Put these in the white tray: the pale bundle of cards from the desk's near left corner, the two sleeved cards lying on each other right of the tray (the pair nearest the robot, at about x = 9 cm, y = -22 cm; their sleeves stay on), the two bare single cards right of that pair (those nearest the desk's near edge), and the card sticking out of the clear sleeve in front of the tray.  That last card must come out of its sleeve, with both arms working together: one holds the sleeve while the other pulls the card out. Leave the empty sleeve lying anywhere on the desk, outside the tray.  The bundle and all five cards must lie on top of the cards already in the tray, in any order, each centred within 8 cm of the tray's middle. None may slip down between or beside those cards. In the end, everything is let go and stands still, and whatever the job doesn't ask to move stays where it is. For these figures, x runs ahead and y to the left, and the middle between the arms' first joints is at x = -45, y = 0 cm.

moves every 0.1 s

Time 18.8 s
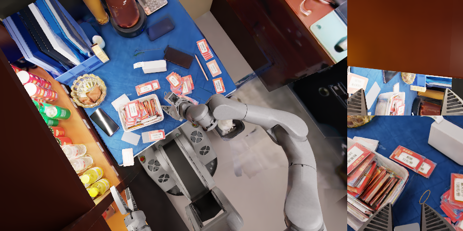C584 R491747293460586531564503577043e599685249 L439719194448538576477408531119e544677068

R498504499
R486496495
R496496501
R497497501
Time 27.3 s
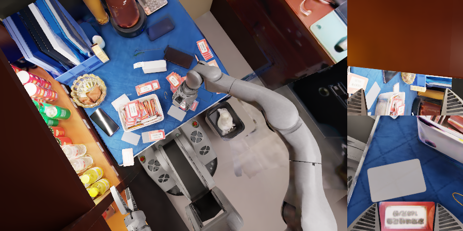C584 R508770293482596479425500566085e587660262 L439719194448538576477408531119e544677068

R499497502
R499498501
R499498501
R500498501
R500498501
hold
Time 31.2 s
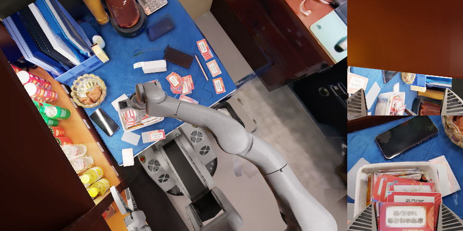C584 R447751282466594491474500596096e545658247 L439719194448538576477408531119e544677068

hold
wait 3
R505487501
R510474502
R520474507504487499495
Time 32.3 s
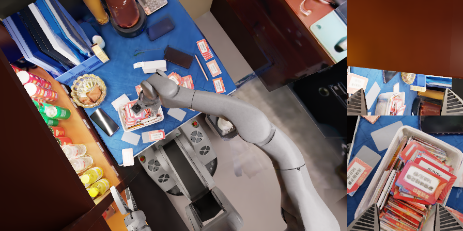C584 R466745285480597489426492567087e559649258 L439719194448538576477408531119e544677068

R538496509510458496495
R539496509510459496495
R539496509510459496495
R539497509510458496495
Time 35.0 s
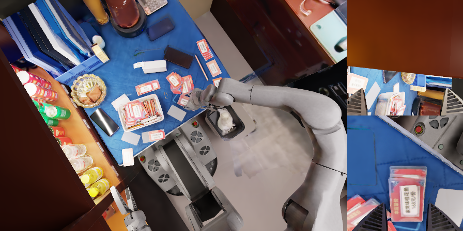C584 R518767296476596511460500408063e604644263 L439719194448538576477408531119e544677068

R498506501
R499505500
R499505501500501500500
R499505501
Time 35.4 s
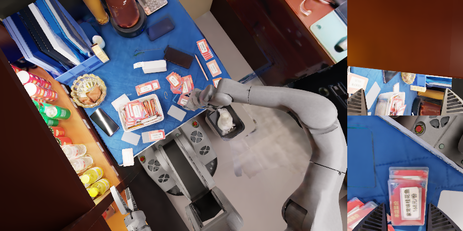C584 R518769297476596511459500409063e604646263 L439719194448538576477408531119e544677068

R499504500
R499503499
R500503500
R500502500
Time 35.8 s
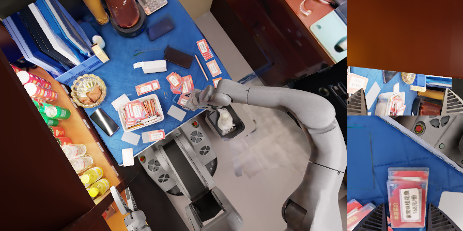C584 R518770297476596511459500409063e603646263 L439719194448538576477408531119e544677068

R500502500
R500502500
hold
R500502500
hold
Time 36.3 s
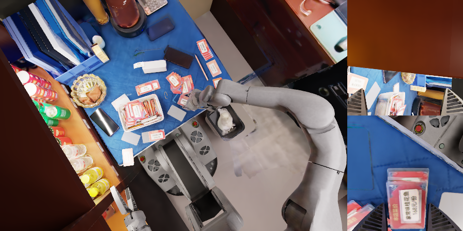C584 R518771296476596511459500409063e603647263 L439719194448538576477408531119e544677068

hold
R500501501
R500502501
hold
hold
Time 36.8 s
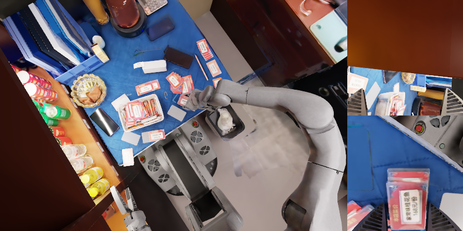C584 R518771297476596511459500409063e603647263 L439719194448538576477408531119e544677068

hold
hold
hold
hold
R500501500
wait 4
R500499500
R500498500
R500498500500500500495
R500498500500500500495
R501498500500500500495
R501498501500500500495
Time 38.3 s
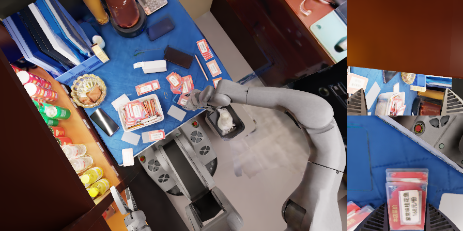C584 R518771296476596511459500409057e603647263 L439719194448538576477408531119e544677068

R500499501500500500495
R500499500500500500495
R500499500500500500495
R500499500500500500508
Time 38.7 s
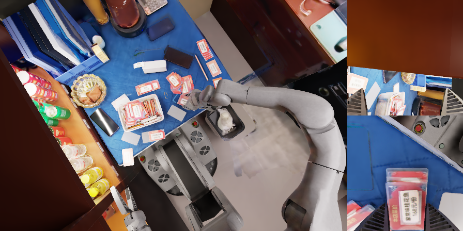C584 R518771297476596511459500409057e603647263 L439719194448538576477408531119e544677068

hold
hold
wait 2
R498488500
R497475499
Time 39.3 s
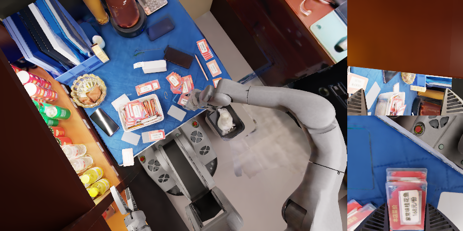C584 R518768296476597510459500409057e603645263 L439719194448538576477408531119e544677068

R480461497500501502500
R465454494499501504500
R454453492499500504500
R451455491499501504500
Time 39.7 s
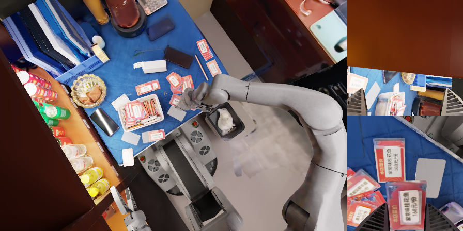C584 R504751293472596509458496410057e597640264 L439719194448538576477408531119e544677068

R442468490500501504500e465499504
R437482488500500503500e456507502
R439500481498500502500
R436503481498500502500
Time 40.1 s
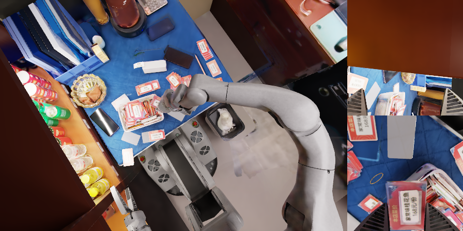C584 R479743289467594509457493410057e581640264 L439719194448538576477408531119e544677068

R434502483499501503500
R435501483499501503500
R449508485
R462514486499499502500e466520485
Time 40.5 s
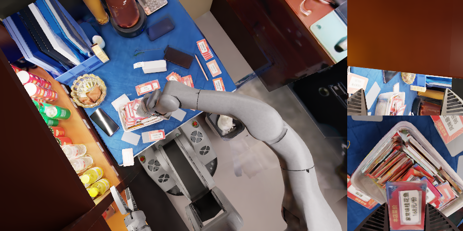C584 R456743284464593509456491411057e562644260 L439719194448538576477408531119e544677068

R479521490e480521489
R492527493
R497517497
R498508498
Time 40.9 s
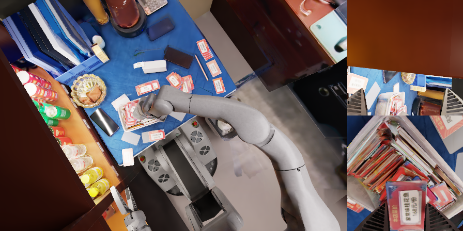C584 R452750282463593508457490410057e557649257 L439719194448538576477408531119e544677068

R499503500
R500503500
R500502500
R500502500
hold
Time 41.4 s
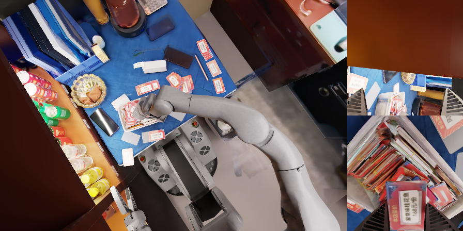C584 R452750282463593508457490410057e557650257 L439719194448538576477408531119e544677068

hold
hold
hold
R500500500500500500514
R500500500500500500512
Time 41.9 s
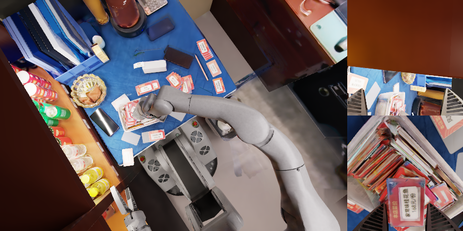C584 R452750282463593508457490410064e557650257 L439719194448538576477408531119e544677068

R500500500500500500507
hold
hold
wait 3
R504489500
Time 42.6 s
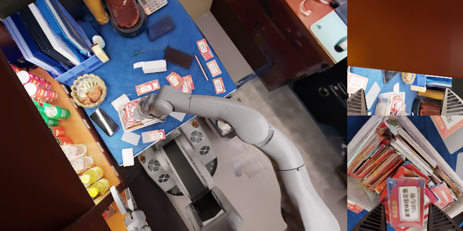C584 R452750282463593508457490410067e557650257 L439719194448538576477408531119e544677068

R508477501
R525475506500500499495
R541481510501500498495
R554492512502500497500
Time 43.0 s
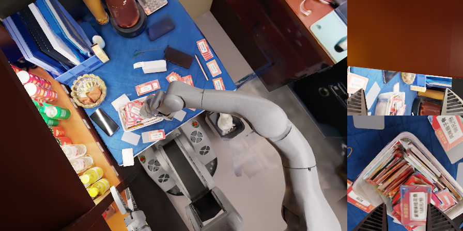C584 R464744284465593508457492410062e568645262 L439719194448538576477408531119e544677068

R559499513503499496500
R560501514503499496500
R560500514502500496500e548502504
R560505513502500496500e547507501
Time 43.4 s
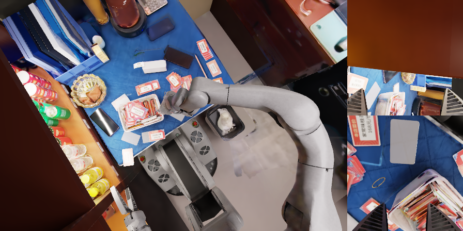C584 R488745289470595512458498409062e587643265 L439719194448538576477408531119e544677068

R561514511501500496500
R556526509
R552534508499499498500
R545536505
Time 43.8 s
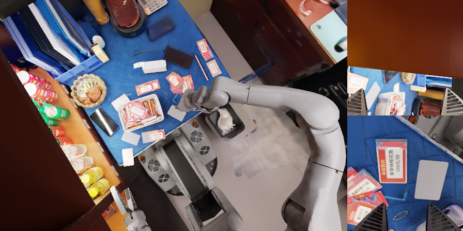C584 R509755294474596512459500409062e602648263 L439719194448538576477408531119e544677068

R540533505498500498500
R530525503
R522518503e514512494
R511509501e508509496
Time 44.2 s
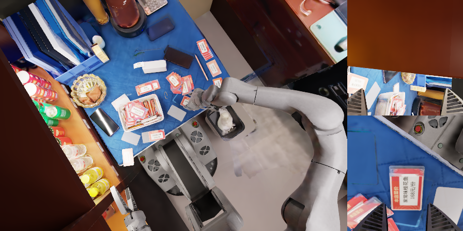C584 R520764296475596511459500409062e608651261 L439719194448538576477408531119e544677068

R506506497
R501501498
hold
hold
R500502500
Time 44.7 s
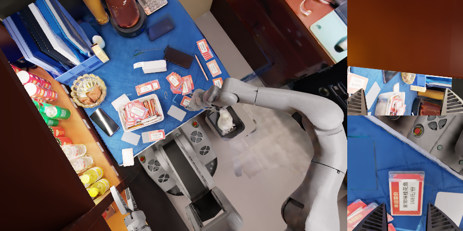C584 R521765295475596511459499409062e609653260 L439719194448538576477408531119e544677068

R500505500
R500508501
R499509501
R500507500
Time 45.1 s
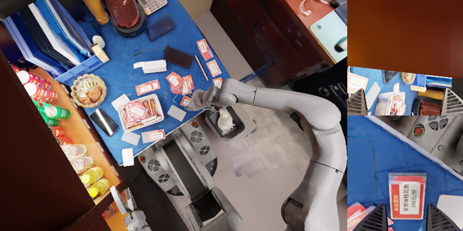C584 R521768295475596511459500409062e609654260 L439719194448538576477408531119e544677068

R500505500
R500505500
R500505500
R500505500
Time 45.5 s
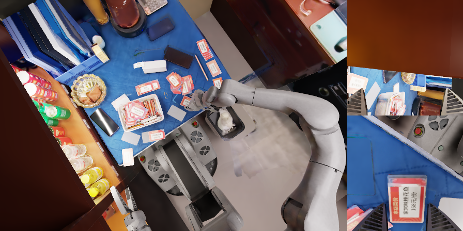C584 R521770295475596511459499409062e608654260 L439719194448538576477408531119e544677068

R500504500
R500503500
hold
R500502500
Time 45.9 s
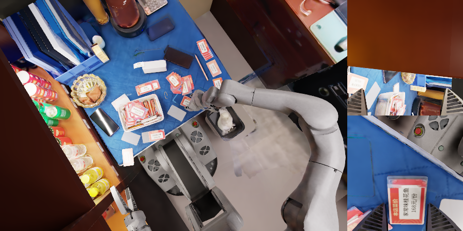C584 R521771295475596510459499409062e608655260 L439719194448538576477408531119e544677068

hold
R500502500
hold
hold
R499501501
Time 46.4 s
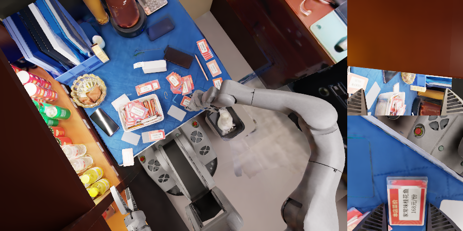C584 R521771295475596510459499409062e608655260 L439719194448538576477408531119e544677068

R499502501
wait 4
R500500500
hold
R500500500500501500495
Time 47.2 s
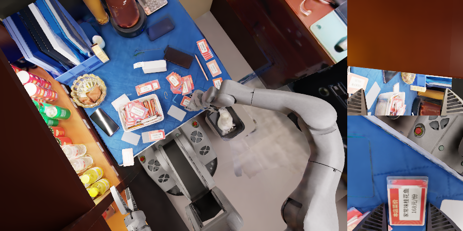C584 R520771296475596511459500409061e608655260 L439719194448538576477408531119e544677068

R500500500500501500495
R500500499500500500495
R500500499500500500495
R500499499500500500495
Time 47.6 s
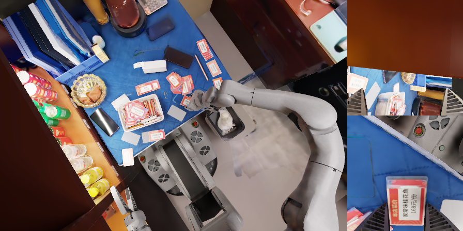C584 R521771296475596511459500409056e608655260 L439719194448538576477408531119e544677068

R500499499500500500495
R500499499500500500495
R500499500500500500495
R500499500500500500508
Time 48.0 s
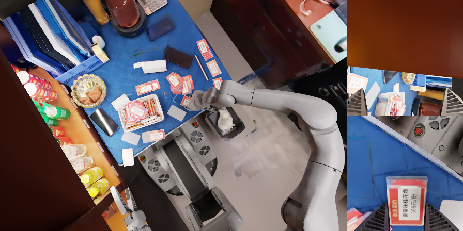C584 R521771295475596511459500409055e608655260 L439719194448538576477408531119e544677068

hold
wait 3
R500498501
R500497501
R500497500
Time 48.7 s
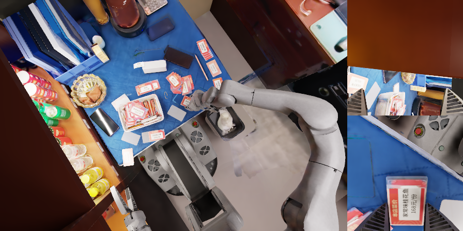C584 R521771295476596511459500409055e608655260 L439719194448538576477408531119e544677068

R499498500
hold
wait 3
R498488500
R498477500
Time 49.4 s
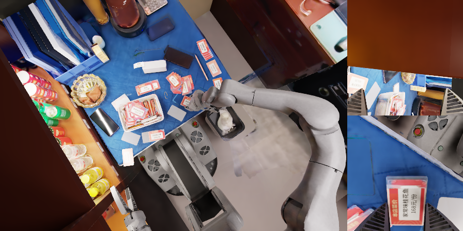C584 R520768295476596511459500409055e608654260 L439719194448538576477408531119e544677068

R483466498500501502500
R470461496499501503500
R460459494499500504500
R457458495499500504500
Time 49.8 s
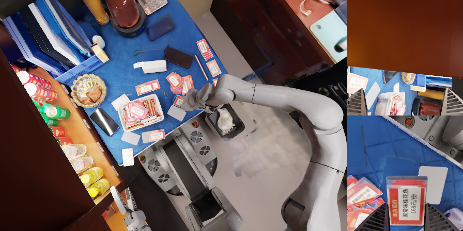C584 R508752292472595509457496410055e603649262 L439719194448538576477408531119e544677068

R450466493499500504500
R444475492500500504500e463501505
R441487490500500504500e457508502
R443500485498500502500
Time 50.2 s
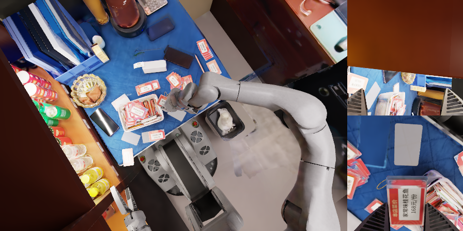C584 R486742290466594509457493410055e588648264 L439719194448538576477408531119e544677068

R440502485498500503500
R437499487499500504500
R441500486498500503500
R443499486498500503500
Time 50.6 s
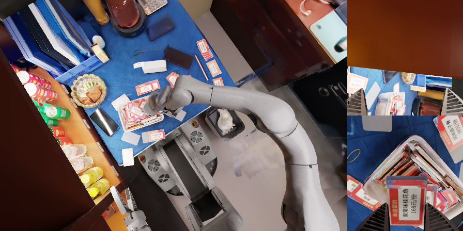C584 R462741286462592507457489411055e570650262 L439719194448538576477408531119e544677068

R457507488
R470515491499500501500e472515486
R483521495e484517490
R493525494
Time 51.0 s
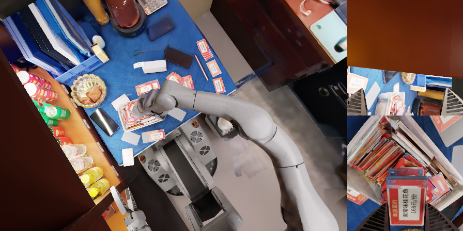C584 R451746284460592506457488411055e558653257 L439719194448538576477408531119e544677068

R498517497
R500508499
R501504500
R501503501
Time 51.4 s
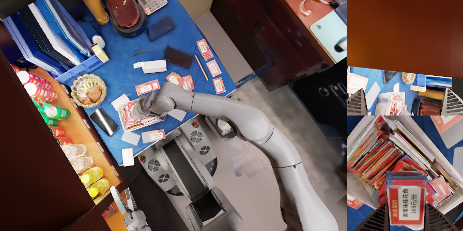C584 R451748283461592506457487411055e557655256 L439719194448538576477408531119e544677068

R501502500
hold
hold
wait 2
R500500500501500500514
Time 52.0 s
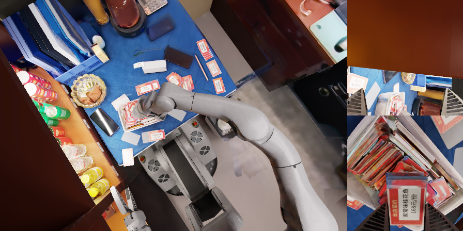C584 R451749283461592507457488411058e558655256 L439719194448538576477408531119e544677068

R500500500500500500512
R499500499500500501507
hold
hold
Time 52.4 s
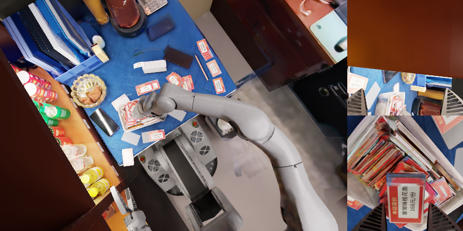C584 R451749283460591507457488411066e559655257 L439719194448538576477408531119e544677068

hold
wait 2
R504487501
R509475503
R529477512502505499495
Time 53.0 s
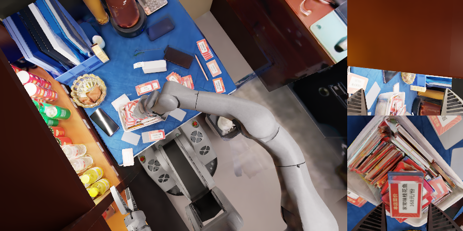C584 R454744283460592507455488411065e563654259 L439719194448538576477408531119e544677068

R545486518504510499495
R557497523505513499495
R562505523505514499495
R564508522505514499495
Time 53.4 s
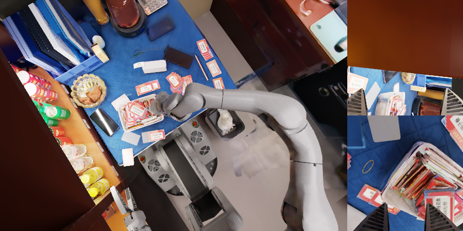C584 R475742292464591521441495420057e584654263 L439719194448538576477408531119e544677068

R564509521505515499500
R564512520504515499500e553516492
R563513519503514499500e550516488
R566519518502513499500
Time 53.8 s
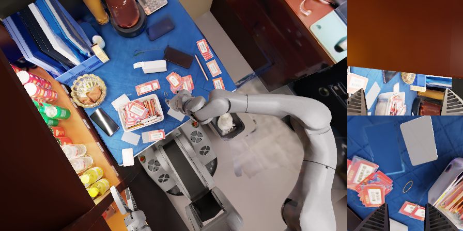C584 R499746300470590532426500433056e605659260 L439719194448538576477408531119e544677068

R564519519501513500500
R563518521501513501500
R563519520501513501500
R564519519501513500500
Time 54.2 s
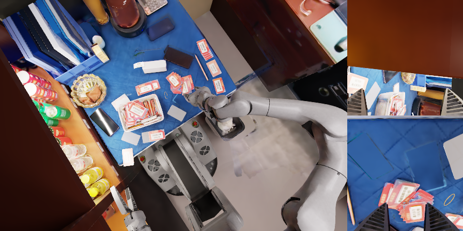C584 R524753308476589539415500447056e622660253 L439719194448538576477408531119e544677068

R563519519502512500500
R563518519502512500500e535503475
R563518518501513500500e531502475
R564524513500512500500
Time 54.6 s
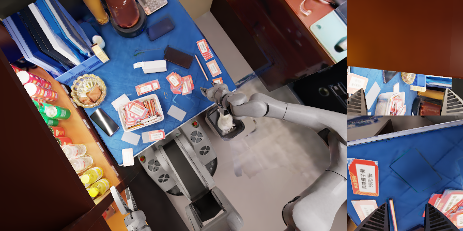C584 R547759316482587545407500462056e635660244 L439719194448538576477408531119e544677068

R560520515501511500500
R548514514501509500500
R535511511500508498500
R518505505501504501500
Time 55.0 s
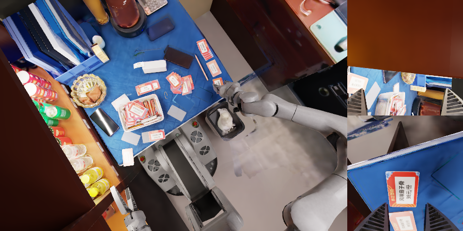C584 R563764321488587547404501474056e640659239 L439719194448538576477408531119e544677068

R508502500
R504501499e503510495
R504501499e503510495
R512516486
